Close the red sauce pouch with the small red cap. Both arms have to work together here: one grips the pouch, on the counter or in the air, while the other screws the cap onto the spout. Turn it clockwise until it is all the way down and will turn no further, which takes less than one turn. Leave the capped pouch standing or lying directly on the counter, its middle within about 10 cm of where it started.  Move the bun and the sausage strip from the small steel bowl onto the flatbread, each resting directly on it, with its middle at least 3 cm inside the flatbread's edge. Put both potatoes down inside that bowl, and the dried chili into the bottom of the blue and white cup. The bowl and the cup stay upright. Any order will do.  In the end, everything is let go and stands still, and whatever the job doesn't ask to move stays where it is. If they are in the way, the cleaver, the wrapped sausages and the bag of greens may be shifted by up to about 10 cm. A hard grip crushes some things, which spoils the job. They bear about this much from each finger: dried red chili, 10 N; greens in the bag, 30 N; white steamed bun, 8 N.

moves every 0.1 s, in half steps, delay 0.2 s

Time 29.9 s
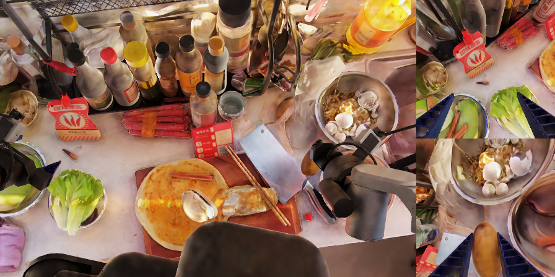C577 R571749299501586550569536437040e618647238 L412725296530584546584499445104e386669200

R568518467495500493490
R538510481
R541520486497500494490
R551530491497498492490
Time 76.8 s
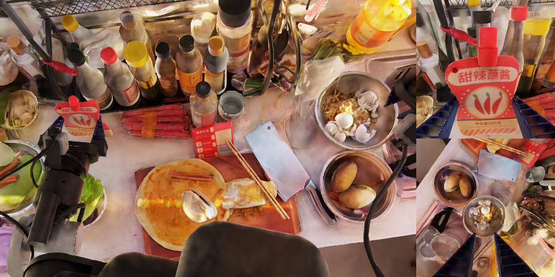C577 R590696307482598499425487565032e610623241 L425733318505529596600503494080e421701186

hold
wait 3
L496514503496500501490
L493524505492500499490
L491528505490498499490
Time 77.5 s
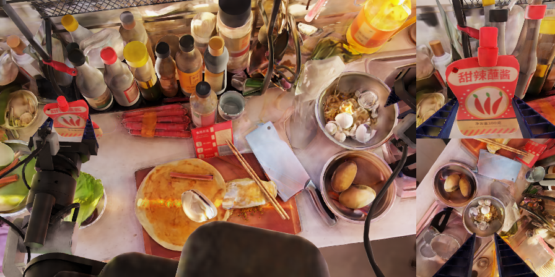C577 R590696307482598499425487565032e610623241 L424735318504530595600504495080e421701187

L491526507490498499490
L491526507492500499490
L491526507492500501490
L491530507490498501490
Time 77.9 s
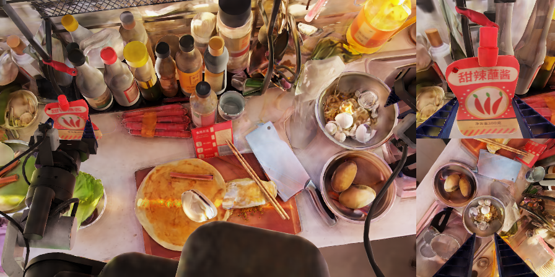C577 R590696307482598499425487565032e610623241 L422740319503536593600503495080e419703189

L493528509492498499490
L491526507492498499490
L491528505490500499490
L491526507492500501490e482502519
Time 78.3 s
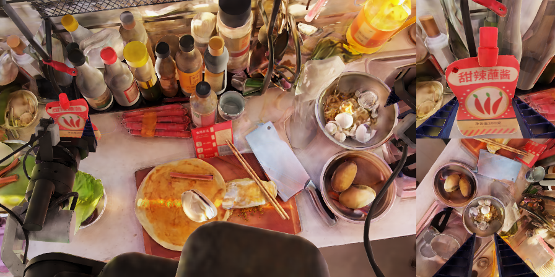C577 R590696307482598499425487565032e610623241 L420746320502542591600504496080e417704193

L493520507494498501490
L501522508
L503522510496500499490
L503524510
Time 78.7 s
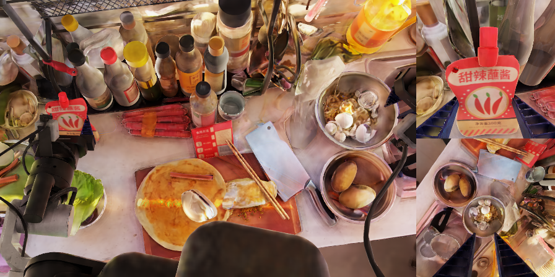C577 R590696307482598499425487565032e610623241 L418750322501546589600504497080e416705196

L503516508
L502510502498500500515
L502506498498500500515
L502504498498500500512
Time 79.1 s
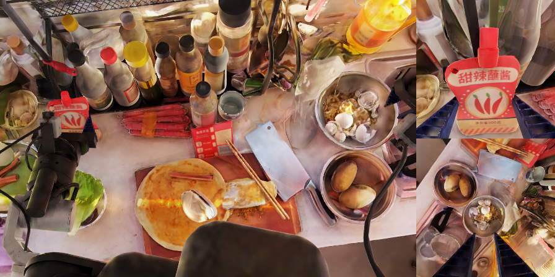C577 R590696307482598499425487565032e610623241 L418753324501547588600504497081e416706198

L502504498
hold
hold
hold
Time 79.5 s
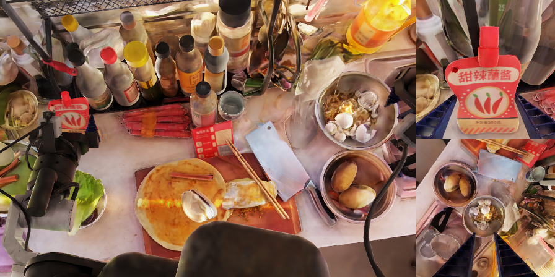C577 R590696307482598499425487565032e610623241 L418753323501548588600504497093e416706197

L501498492
L500496486
L500494484
L500492486
L500492488
L498492488
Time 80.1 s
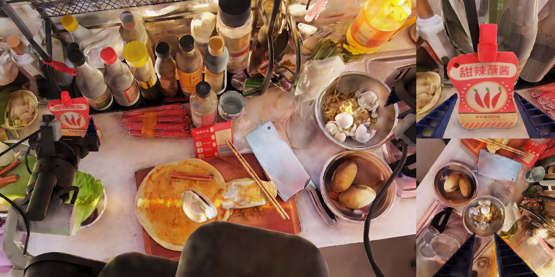C577 R590696307482598499425487565032e610623241 L419752321501548588600504497093e416705195

L499494490
L499494492
L499494492
L497494492
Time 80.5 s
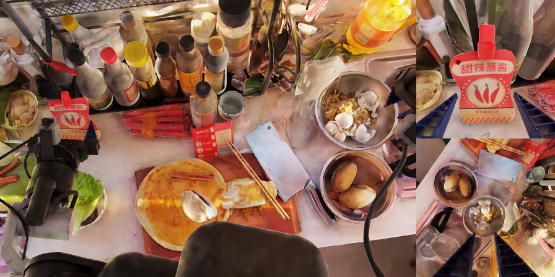C577 R590696307482598499425487565032e610623241 L419751319501548588600504497093e416703193

L497494492
L499494494
L499494494
L497496494
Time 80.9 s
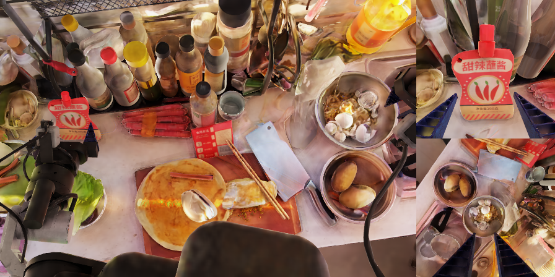C577 R590696307482598499425487565032e610623241 L419751317501548588600504497093e416703192

L497496494
L497494494
L499494494
L499496494
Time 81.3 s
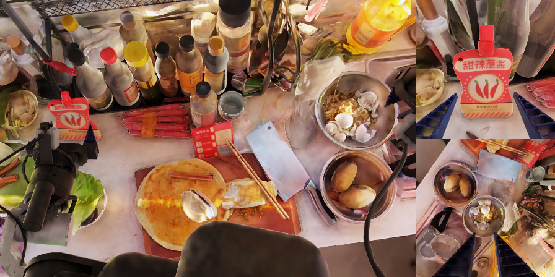C577 R590696307482598499425487565032e610623241 L419750316501548588600504497093e416702191

L497496496
L497496494
L499494494
L499496496
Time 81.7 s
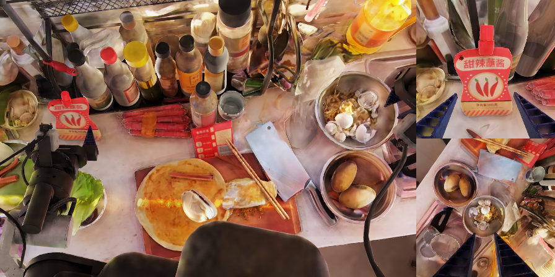C577 R590696307482598499425487565032e610623241 L419749315501548588600504497093e416701190

hold
hold
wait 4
L498504498491492495460
L496510499483484492460
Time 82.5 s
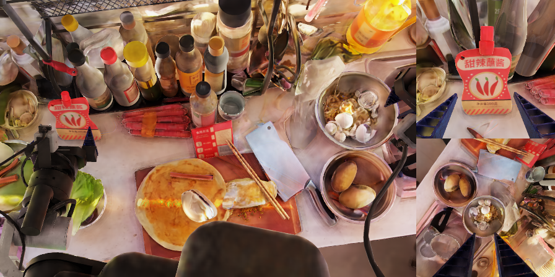C577 R590696307482598499425487565032e610623241 L419749314501548588600504497093e417702190

L499508504481480491460
L498510502478478489461
L498508500478478489474e502526542
L498508500478476489489e492520547
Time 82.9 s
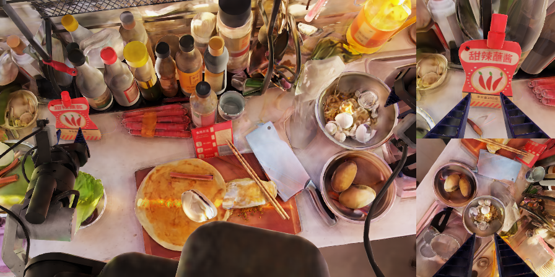C577 R590696307482598499425487565032e610623241 L418752313493562579599497511034e420706194

L502508498478478489500
L505508495478478489500
L499508492480476489500
L499508492480474489500e491512554
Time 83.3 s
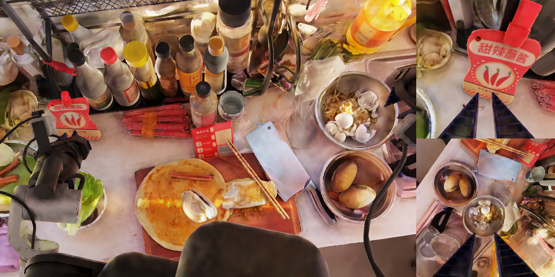C577 R590696307482598499425487565032e610623241 L417755312486575565595492530023e420711204

L499508490481474491500e485508554
L500510488479476491500
L502510486481476491500
L498506488483478492500
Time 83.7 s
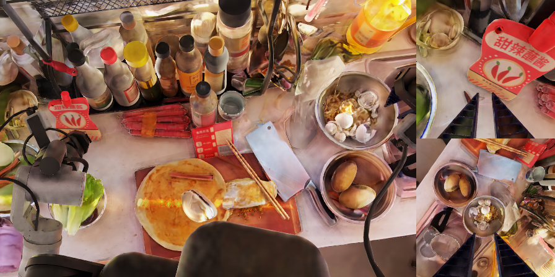C577 R590696307482598499425487565032e610623241 L417757309481585549586490549023e420714214

L499506492487484494500e488498534
L499506494489486495500e482494529
L500506488487486496500
L503506490489486495500
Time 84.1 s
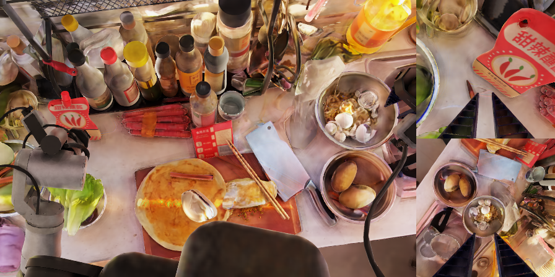C577 R590696307482598499425487565032e610623241 L416758307480590538578492562023e420715222

L499504492492488497500
L499504492492490497500e486494518
L499504492494490497500e480490517
L499504492494492499500
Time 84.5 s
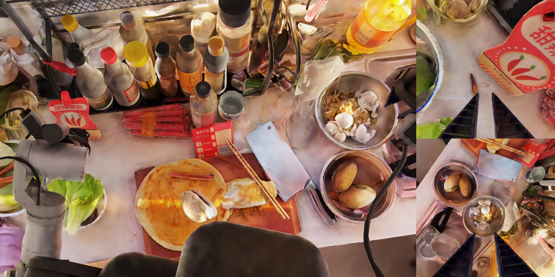C577 R590696307482598499425487565032e610623241 L417759304480593530571493570023e419715226

L501504492492492499500
L501502494494492499500
L501502496496494499500e480490513
L499504494494494497500e473486512
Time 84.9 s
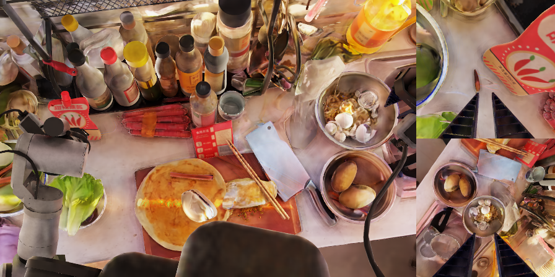C577 R590696307482598499425487565032e610623241 L417759303479595524567496574023e417714228

L497504492494494499500
L499504494494494499500
L501502496496494499500
L499502494494494501500
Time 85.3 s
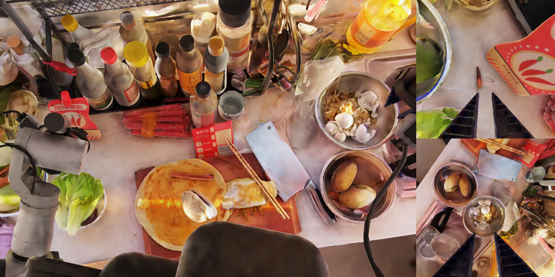C577 R590696307482598499425487565032e610623241 L417760302480596520563497578023e414712230

L499502492494494501500e463476513
L497502494494496501500
L499504494496496499500
L499502496496496499500
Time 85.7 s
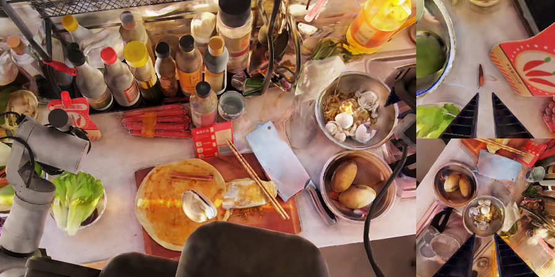C577 R590696307482598499425487565032e610623241 L417760301480597516559499581023e409709232

Le477482509
Le483486506
hold
L499504496
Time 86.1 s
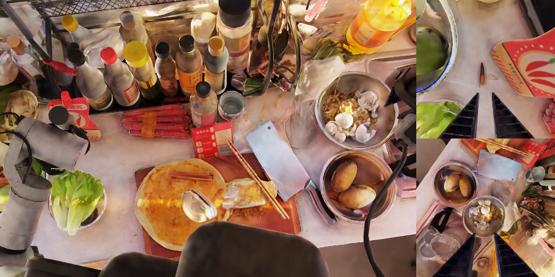C577 R590696307482598499425487565032e610623241 L417760300481597514557499582023e406707234

L500502498
L500502498
hold
hold
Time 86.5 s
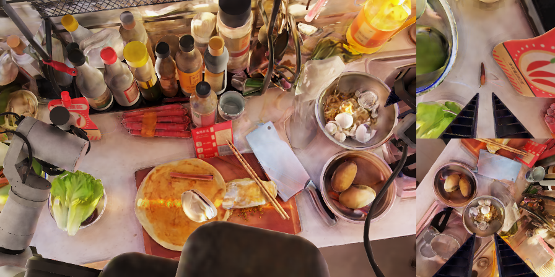C577 R590696307482598499425487565032e610623241 L417760300480597514558500582023e405706233

L494510501
L488522500
L485524496500502502500e475480493
L490526497e469474498
L490528499
L492530499
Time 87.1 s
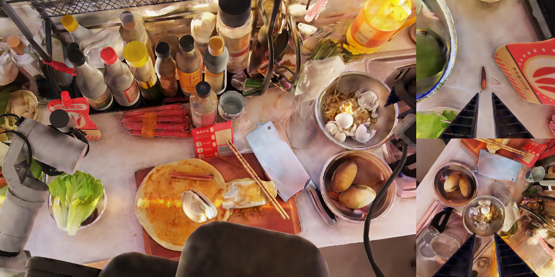C577 R590696307482598499425487565032e610623241 L415765300480597515558500581023e403704232

L490528501
L496518499e486486504
L496518501e483484506
L494522503
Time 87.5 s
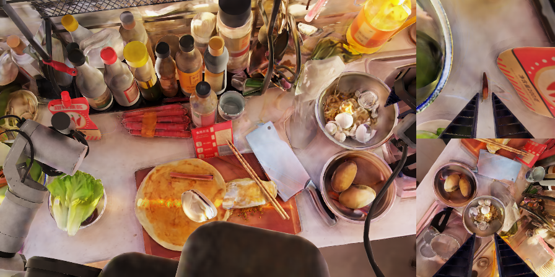C577 R590696307482598499425487565032e610623241 L414770301480597515558500581023e402703232

L498516500
L500506500
L502506498498500500486
L501506496498500500486
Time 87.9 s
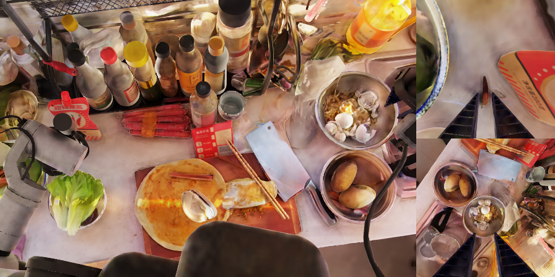C577 R590696307482598499425487565032e610623241 L413772301480597515558500581023e400701233

L503504495500500498492
L503504495
L501504496
L501504496
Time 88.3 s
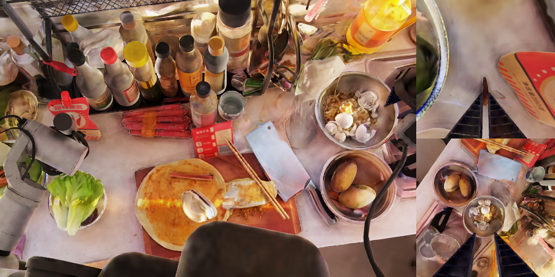C577 R590696307482598499425487565032e610623241 L413772302479597515558500581010e400701233

L505492495498504500500
L507480495496510503500
L508470497498512502500
L506478503502508502500e479476511
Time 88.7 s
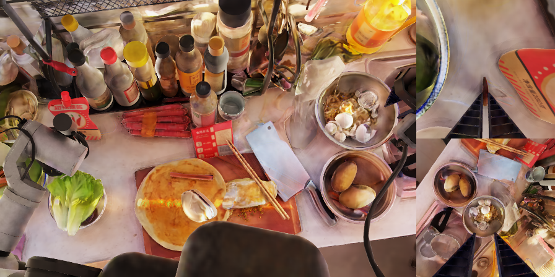C577 R590696307482598499425487565032e610623241 L413771300479597514561502579010e399700233

L508482503501516504500e476470515
L516480498497528508500
L518482502499524506500
L518482502499524506500
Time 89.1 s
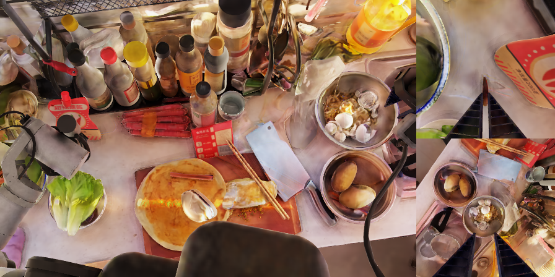C577 R590696307482598499425487565032e610623241 L415767300478596515570504571010e396696236

L518478500497530510500e481470527
L514482502499522508500e481468527
L516484502499524506500
L520480499497530508500
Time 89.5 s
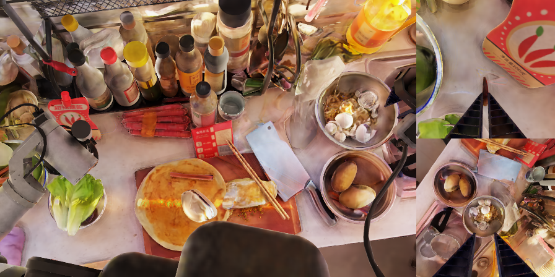C577 R590696307482598499425487565032e610623241 L418764300476595518580510559010e394693239

L516484502497522506500
L516484502497522506500e492474531
L520480499497530510500e489466538
L516482502499522508500
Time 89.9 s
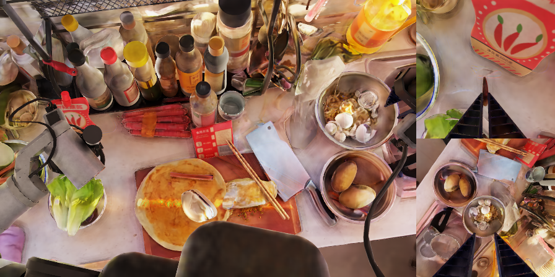C577 R590696307482598499425487565032e610623241 L421761299474595519589516544010e392689243

L516484500497522508500
L518480500495530511500
L516484502497522506500e496472531
L516482502497522506500e497468535
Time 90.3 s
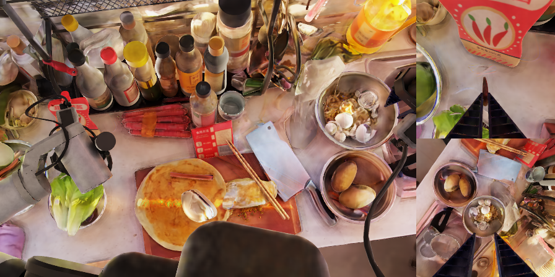C577 R590696307482598499425487565032e610623241 L425758298471593521594523525010e392685249

L518478502497530510500
L518484500497522508500
L516484500497522508500
L520480501495530511500e509476539
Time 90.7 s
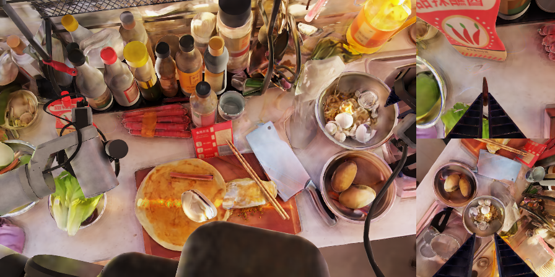C577 R590696307482598499425487565032e610623241 L428755298470592523595529510010e392681255

L518484502497522508500e505468538
L514484502497520508500
L518482500495526511500
L514486500499518506500
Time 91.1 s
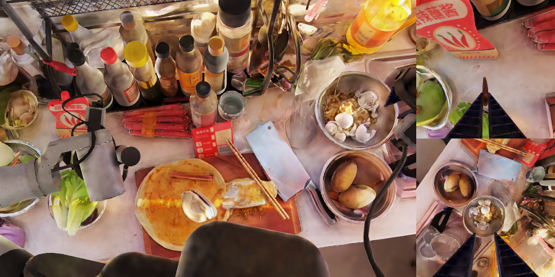C577 R590696307482598499425487565032e610623241 L430752297467591525593536493010e394679260

L508494501e502486512
Le499486508
L503496504
L502496502
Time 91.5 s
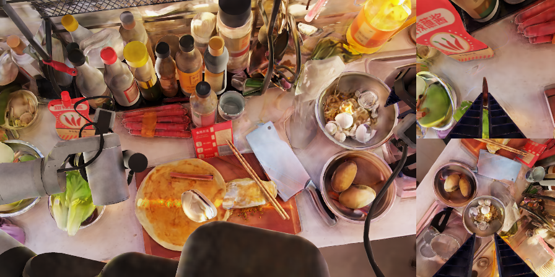C577 R590696307482598499425487565032e610623241 L432751297467590527591538485010e395678263

hold
hold
hold
hold
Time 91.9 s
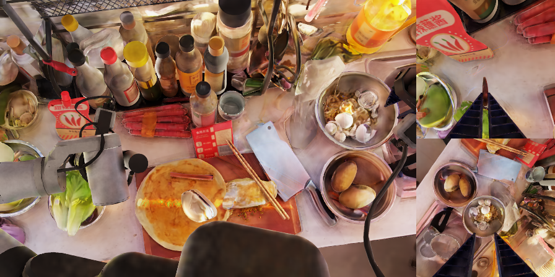C577 R590696307482598499425487565032e610623241 L432751297467590527591538485010e396678264

L509502505500504498500e503500506
L538506513497516496500e514506516
L578514524495534495500e533514534
L617516533495552493500e551518552
L644512537497568494500e569514561
L664506536502580498500e584506571
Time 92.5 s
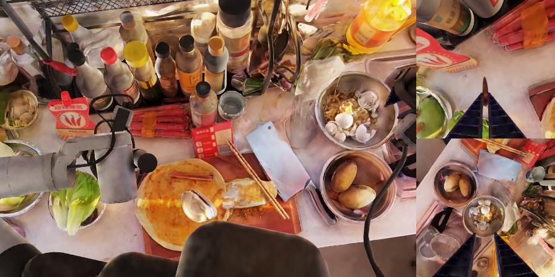C577 R590696307482598499425487565032e610623241 L447753302477592531587534463010e403679270

L676498531506590503500e599492575
L675490523511596509500e609480574
L666484516516596516500e614466565
L649482512521596523500e616456555
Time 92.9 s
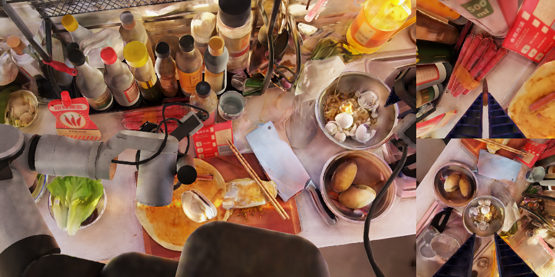C577 R590696307482598499425487565032e610623241 L483752307500591541546537419010e421678284

L626480509524588525500e609448542
L600482509526576527500e597448529
L578484510526564525500e583452519
L554490509519548522500e562462510
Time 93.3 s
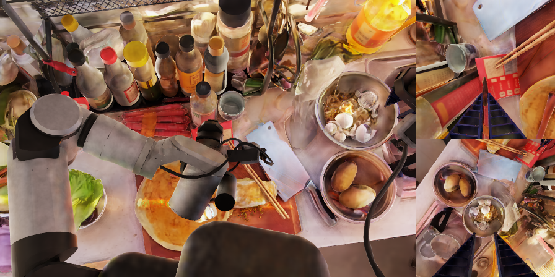C577 R590696307482598499425487565032e610623241 L510748309515585550483553417010e442670293

L529494508512528515500e537476505
L511498505505510505500e514490502
hold
hold
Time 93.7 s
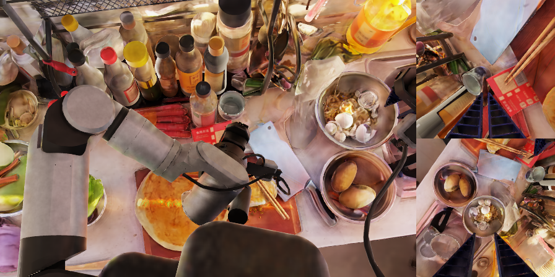C577 R590696307482598499425487565032e610623241 L517747310519582554459557429010e452664295

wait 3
L500504512497498505500
L499504524491496507500
L504500532489496508500
L503498526493496505500
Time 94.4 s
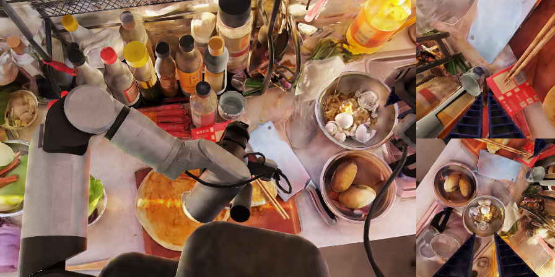C577 R590696307482598499425487565032e610623241 L517748312515584551457553426010e452663295

L502498526493496505500
L503500526489496508500
L505498534489494508500
L504500532491494507500
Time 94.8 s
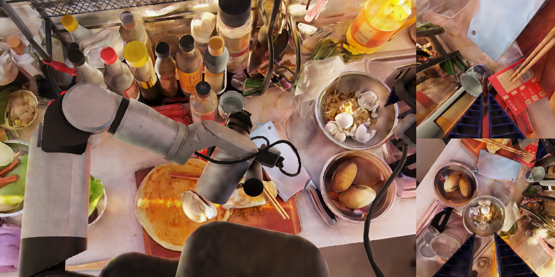C577 R590696307482598499425487565032e610623241 L517748317509589545456544422010e454661295

L502500526493494505500
L503498522493496505500
L503498522493496505500
L505500524493496505500
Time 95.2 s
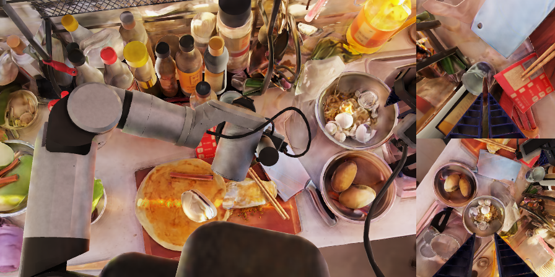C577 R590696307482598499425487565032e610623241 L517749321503592539456536418010e457660295

L503500520493496505500
L502498518494496503500
L502498518494496503500
L502500516494498503500
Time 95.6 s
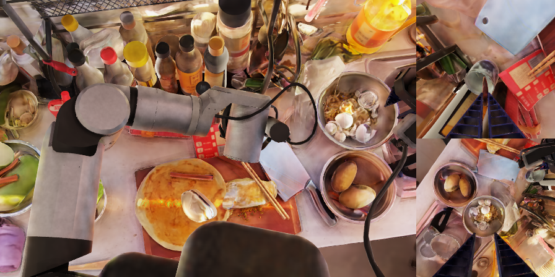C577 R590696307482598499425487565032e610623241 L517749325499594534457530415010e460660294

L502500514496498503500
L501500508
L503498508496498503500
L501498508
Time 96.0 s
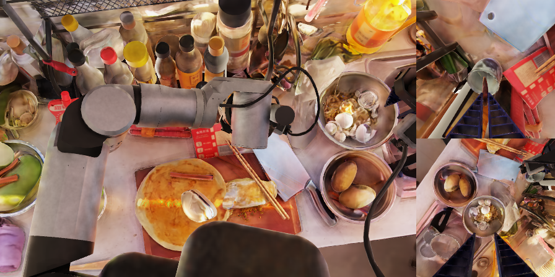C577 R590696307482598499425487565032e610623241 L517749328496595531457527414010e462660294

L501498510498496502500
L501500508496498503500
L503498508
L501498508498498502500
